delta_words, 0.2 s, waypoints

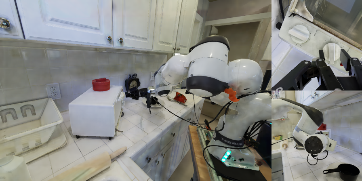R -56 306 804, -98 17 -2, -15 -87 -47, 35. Camera 447, 1 32 95, 100 -5 0

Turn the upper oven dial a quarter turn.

R left 4 up 2 away 5 tipaway 2 cw 1 open 1
